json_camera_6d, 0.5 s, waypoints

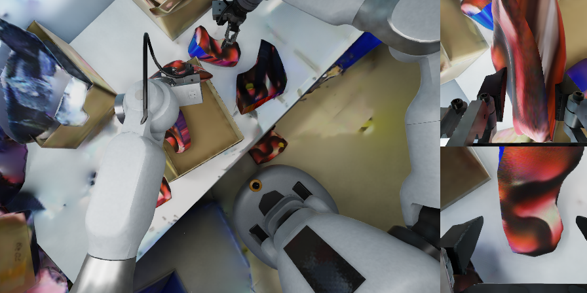R 7 -406 772, -37 9 93, 2 -99 11, 91. L -128 -205 641, -1 -45 89, 12 88 45, 36. Camera 926, -3 -4 -100
{"right": {"position": [0.007, -0.406, 0.772], "rotation": [-0.930, -0.054, -0.364, 0.017, -0.994, 0.105], "gripper": 0.091}, "left": {"position": [-0.128, -0.205, 0.641], "rotation": [0.993, -0.111, -0.047, 0.121, 0.885, 0.451], "gripper": 0.036}}

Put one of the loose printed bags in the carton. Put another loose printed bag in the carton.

{"right": {"position": [-0.019, -0.400, 0.838], "rotation": [-0.930, -0.052, -0.363, 0.015, -0.994, 0.105], "gripper": 0.091}, "left": {"position": [-0.127, -0.187, 0.718], "rotation": [0.996, -0.083, -0.037, 0.090, 0.888, 0.451], "gripper": 0.000}}
